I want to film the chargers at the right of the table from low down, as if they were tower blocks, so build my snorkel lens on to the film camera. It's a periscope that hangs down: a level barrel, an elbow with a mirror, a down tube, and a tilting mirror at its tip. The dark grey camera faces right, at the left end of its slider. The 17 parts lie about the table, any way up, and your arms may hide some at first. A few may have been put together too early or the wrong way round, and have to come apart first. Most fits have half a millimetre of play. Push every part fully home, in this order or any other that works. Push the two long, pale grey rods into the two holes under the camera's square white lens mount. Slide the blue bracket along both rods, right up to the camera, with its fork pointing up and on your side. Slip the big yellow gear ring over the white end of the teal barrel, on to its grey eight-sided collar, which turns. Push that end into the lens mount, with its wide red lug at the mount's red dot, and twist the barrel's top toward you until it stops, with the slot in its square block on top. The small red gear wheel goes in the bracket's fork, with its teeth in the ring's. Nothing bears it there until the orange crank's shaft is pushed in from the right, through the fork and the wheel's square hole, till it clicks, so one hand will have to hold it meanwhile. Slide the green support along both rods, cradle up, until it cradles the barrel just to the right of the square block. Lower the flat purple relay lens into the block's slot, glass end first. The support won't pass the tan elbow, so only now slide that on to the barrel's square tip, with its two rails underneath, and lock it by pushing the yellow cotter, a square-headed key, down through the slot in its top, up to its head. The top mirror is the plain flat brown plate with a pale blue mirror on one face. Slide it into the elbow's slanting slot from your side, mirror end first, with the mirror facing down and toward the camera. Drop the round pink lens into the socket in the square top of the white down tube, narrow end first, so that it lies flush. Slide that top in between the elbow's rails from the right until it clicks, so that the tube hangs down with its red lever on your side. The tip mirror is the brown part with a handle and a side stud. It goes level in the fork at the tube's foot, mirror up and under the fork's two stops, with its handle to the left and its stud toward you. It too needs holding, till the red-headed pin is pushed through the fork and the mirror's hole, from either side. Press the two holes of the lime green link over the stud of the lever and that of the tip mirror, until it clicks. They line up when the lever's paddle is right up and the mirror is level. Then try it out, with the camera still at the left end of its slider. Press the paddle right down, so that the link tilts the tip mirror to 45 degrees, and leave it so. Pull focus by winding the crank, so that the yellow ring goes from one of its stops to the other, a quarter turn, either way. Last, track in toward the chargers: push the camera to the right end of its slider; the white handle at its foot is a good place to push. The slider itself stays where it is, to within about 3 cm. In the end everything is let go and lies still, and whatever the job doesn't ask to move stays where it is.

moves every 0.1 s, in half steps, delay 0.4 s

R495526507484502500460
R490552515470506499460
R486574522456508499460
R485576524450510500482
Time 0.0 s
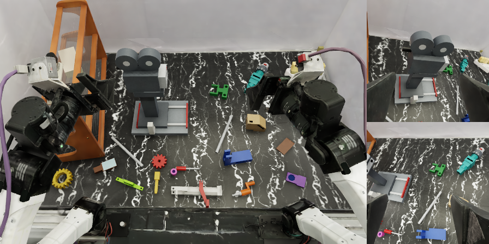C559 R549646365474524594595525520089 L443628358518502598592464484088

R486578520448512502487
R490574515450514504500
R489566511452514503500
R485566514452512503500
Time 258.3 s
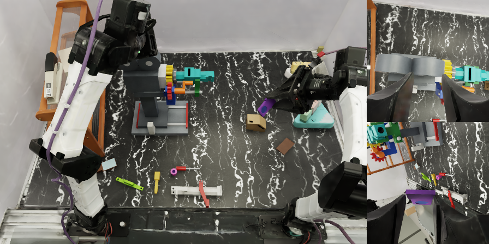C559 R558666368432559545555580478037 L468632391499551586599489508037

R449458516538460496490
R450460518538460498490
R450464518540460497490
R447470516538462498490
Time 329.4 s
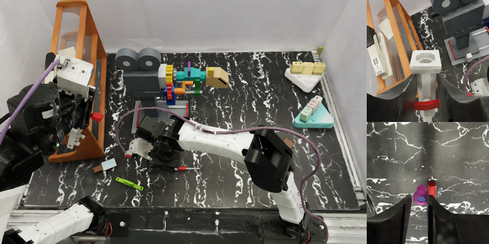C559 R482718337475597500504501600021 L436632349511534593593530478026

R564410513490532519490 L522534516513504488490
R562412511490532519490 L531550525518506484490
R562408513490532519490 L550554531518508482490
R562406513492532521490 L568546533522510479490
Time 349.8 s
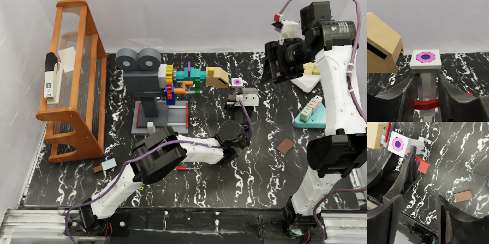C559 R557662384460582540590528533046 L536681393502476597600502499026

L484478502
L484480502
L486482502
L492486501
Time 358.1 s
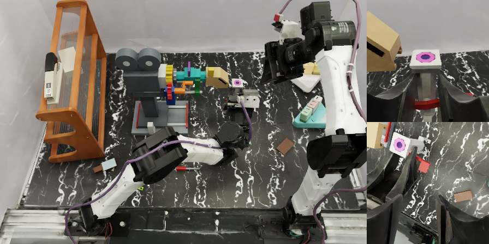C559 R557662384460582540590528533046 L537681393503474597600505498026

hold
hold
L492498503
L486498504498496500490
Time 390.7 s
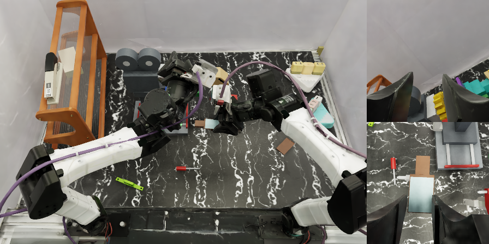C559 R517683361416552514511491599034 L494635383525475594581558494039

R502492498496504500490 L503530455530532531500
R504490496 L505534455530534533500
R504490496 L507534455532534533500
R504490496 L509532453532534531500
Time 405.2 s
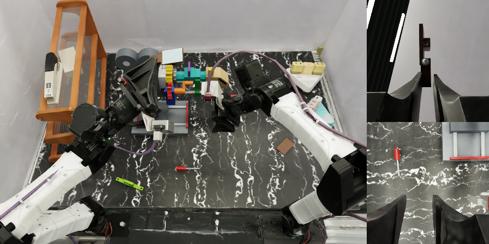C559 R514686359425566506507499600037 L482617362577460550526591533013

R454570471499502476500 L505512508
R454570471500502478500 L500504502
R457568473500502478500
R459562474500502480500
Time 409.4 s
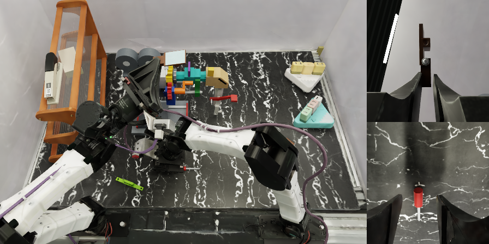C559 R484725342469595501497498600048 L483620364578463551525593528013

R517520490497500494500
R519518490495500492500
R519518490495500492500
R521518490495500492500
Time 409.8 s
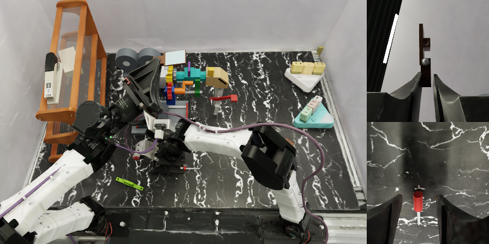C559 R484727342470595501497498600048 L483620364578463551525593528013

R519516490495500492500
R515512492497500494500
R508506497
R506502497
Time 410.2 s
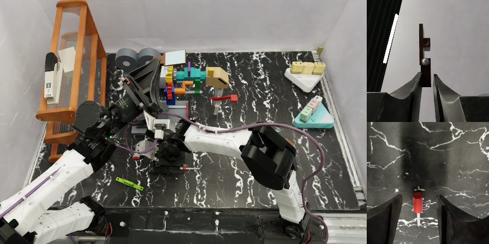C559 R484728342470595501497498600048 L483620364578463551525593528013

hold
hold
hold
hold
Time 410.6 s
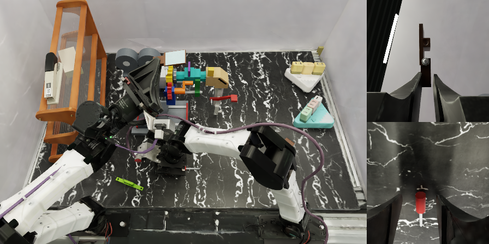C559 R486730341472596500497499600048 L483620364578463551525593528013

R504498502498502500500
R506498503
R504498504
R504496502
R500496502
R500494502
R500494502
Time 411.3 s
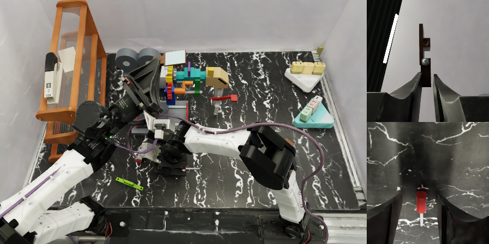C559 R486730341473596500497500600048 L483620364578463551525593528013

R500494502
R500494502
R498494502
R498494502
R498494502
R498494502
R498494502
R498494500
R498494500
R498494500
R498494500
R498494500
R498496500
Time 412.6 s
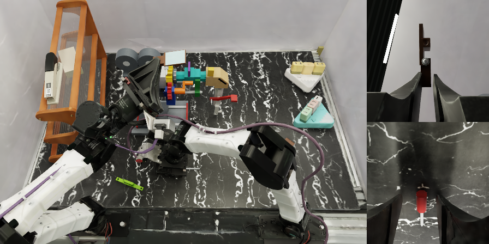C559 R487730341473596499498500600048 L483620364578463551525593528013

R498496500
R498494502
R498496500
R498496502
R498496500
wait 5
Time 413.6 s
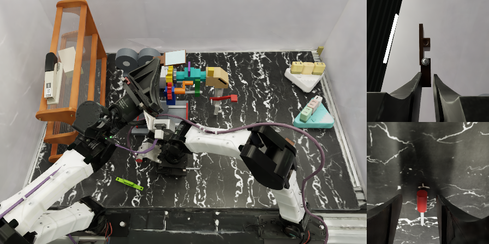C559 R487730341472596499498500600048 L483620364578463551525593528013

R500500500500500502460
R500500500500500502460
R500500500500500502465
R498502502500500502487
R498502502500500502488
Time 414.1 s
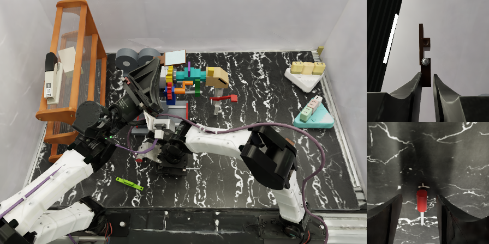C559 R486730341472596499498500600042 L483620364578463551525593528013

R498502502500500502488
hold
hold
hold
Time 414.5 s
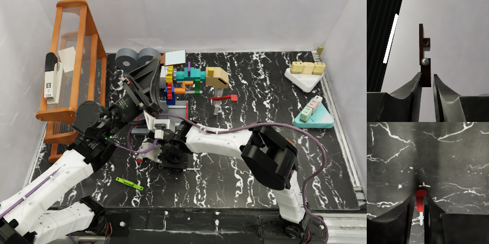C559 R487730341472596499498500600013 L483620364578463551525593528013

hold
R500486500
R500472500
R500442498
R502414498
R500420500
R526430501498510500490
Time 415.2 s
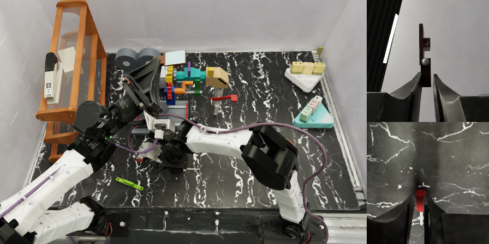C559 R487729341471596499498501600013 L483620364578463551525593528013

R558450499494520497490
R584460499491530495490
R594462497489534495490
R594464497489536495490
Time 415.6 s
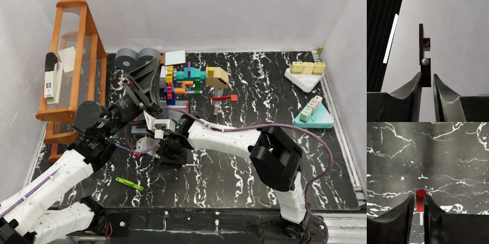C559 R485720342469595500498499600013 L483620364578463551525593528013

R592466498488536497490
R584474497488534497490
R586478496488536499490
R586478496488536501490
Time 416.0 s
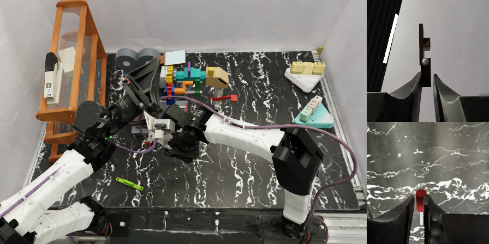C559 R496712344467594504512500599013 L483620364578463551525593528013

R578480495488534501490
R580480499488534503490 L506518483501504510490
R580482499487536506490 L511534469502508520490
R574490496486530504490 L512542462503510524490
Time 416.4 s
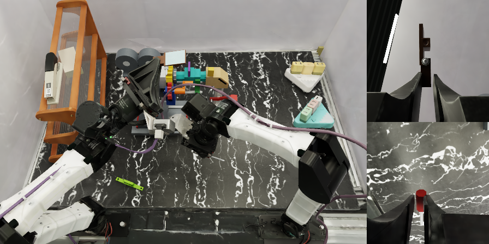C559 R509707346465593508530503595013 L483620364578463551525593528013

R570494498487530506490 L516562466501510524490
R564496499487528508490 L521584475497510523490
R566500501485528508490 L528604485493510523490
R567502507485528512490 L531608488492510521490
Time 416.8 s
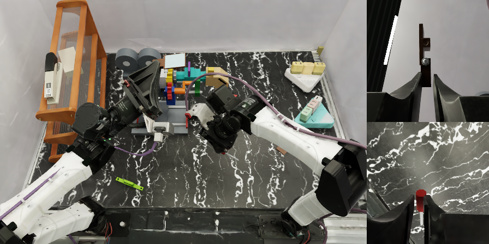C559 R522702348462592513548507588013 L482622362579466550522593529013

R563504509487526513490 L529598489494510517490
R557510508488524515490 L525588487495508511490
R554514512488522517490 L525580489499508508490
R549518521490520521490 L525576493501506506490
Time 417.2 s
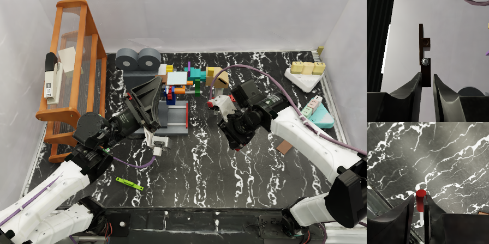C559 R533700351460590518562512578014 L484634359583474549513595528013

R545520527493518523490 L524572497500506504490
R542526537495516525490 L524570501500504502490
R537532546495512527490 L523564503502504500490
R534540553493510529490 L521560506504502500490
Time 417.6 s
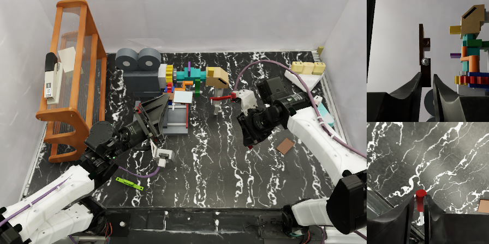C559 R543700353457588521572519566014 L486649359586484548506597522013

R529552561489508529490 L519554510504502500490
R526556566489506531490 L519548512506502497490
R522554570490504533490 L522542514506502497490
R510534555495500525490 L517520506508502495490
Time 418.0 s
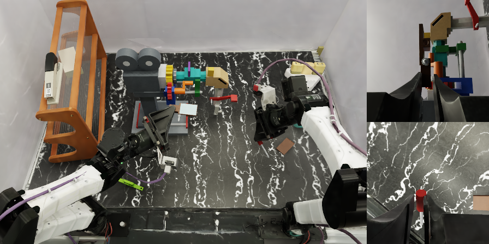C559 R553702358452583527579529554014 L489665360587491548501599517013

R504524568497500525490 L515514508508500495490
R497518579497498527490 L515512512509500495490
R499524595491502531490 L519530522506500499490
R500526570491500525490 L516524516
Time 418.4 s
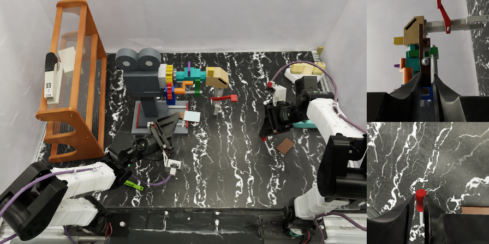C559 R560712367443578526579545542014 L492681364588498548496599512013

R487522566487502526490 L517518524504498500490
R473512567483502526490 L522512534508498497490
R467510580479502529490 L525524543504496500490
R454514578473504529490 L529528559502494504490
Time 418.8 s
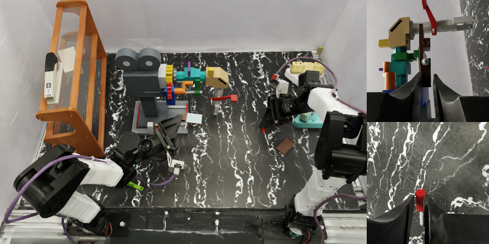C559 R562716378436572525575553538014 L493689367587501549493599510013

R441512565467504532490 L528516569504492504490
R430506558465504532490 L529510577506492503490
R418498556465506532490 L524514574503492506490
R413496550465508530490 L522520566499492508490
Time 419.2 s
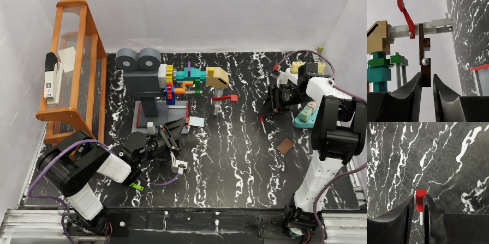C559 R562718392430567526571561535014 L496698370587507550489599506013

R409496547465508528490 L521520562497492510490
R427498532470506523490 L518516548497494508490
R425498533472506523490 L516520549495494511490
R423498533474508523490 L514524551493494513490
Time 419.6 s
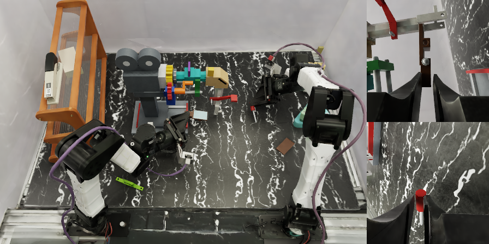C559 R555719404424561523565571527014 L499703380584509553485599506013

R422498539476508521490 L516520553495494513490
R414500540480506520490 L512516539495494509490
R415500536480506520490 L509512523497498506490
R425502533482506518490 L507508511
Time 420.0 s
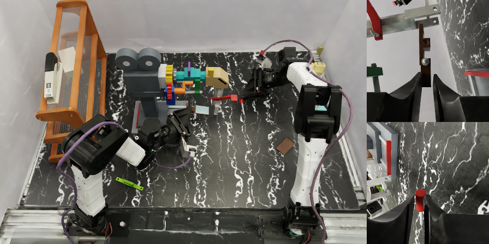C559 R546716410420557521560578516014 L501705387582514556481598504013

R444506522485504514490 L509500511
R452506520489502511490 L509496511
R456508517491500511490 L509496511
R456510517491500511490 L507494509
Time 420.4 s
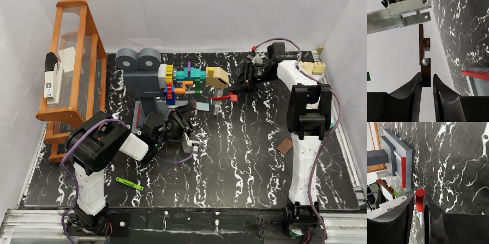C559 R536714416417552521555583508014 L501708392579519558477597501013

R455512513491498511490 L505496506
R457516509491498509490
R459514509493498509490
R461514510495498507490
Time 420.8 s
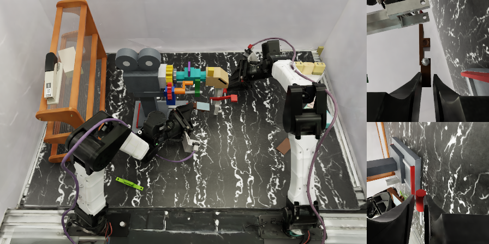C559 R531713419416550522552585503014 L502708393579519558476597501013

R463514510495498507490
R467516508495496507490
R473518507494496505490
R476522505494496505490
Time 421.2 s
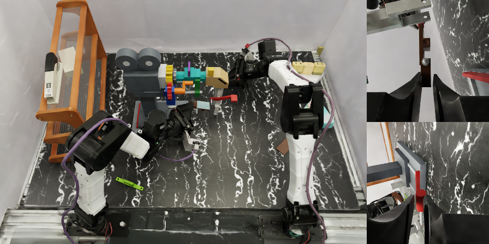C559 R528712420416548523550587500014 L502708393579519559476597501013

R478522502496494504490
R480522500496494504490
R480522498496494502490
R481520496496494502490
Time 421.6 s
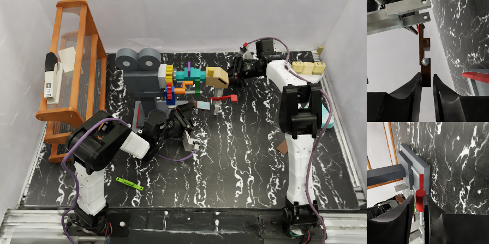C559 R526711421415547523549587499014 L502708393579519558476597501013

R485512496
R494500499
R500494500
R504494502
